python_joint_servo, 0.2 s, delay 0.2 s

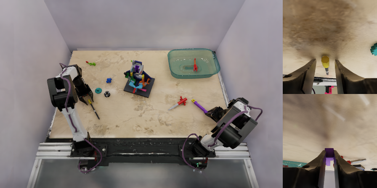R joints -45 84 43 -48 -15 92, 213 -405 36, 18 18 -97, -68 73 0, 16. L joints 13 124 88 -67 4 -19, 309 354 11, -21 -13 -97, 54 -84 0, 37. Camera -155 12 954, 48 0 -87, 0 -100 0
right.servo_j([-0.791, 1.464, 0.750, -0.841, -0.268, 1.603])
right.gripper.move(0.016)
left.servo_j([0.232, 2.157, 1.529, -1.163, 0.073, -0.327])
left.gripper.move(0.037)

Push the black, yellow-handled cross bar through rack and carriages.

right.gripper.move(0.000)
left.servo_j([0.232, 2.157, 1.529, -1.161, 0.077, -0.330])
left.gripper.move(0.000)
